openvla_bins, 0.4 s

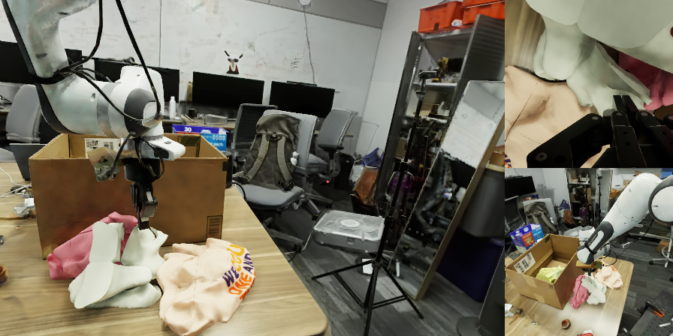R -256 130 665, -10 96 27, -58 -28 76, 2. Camera 465, 10 -96 -28

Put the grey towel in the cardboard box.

129 82 102 129 128 127 183
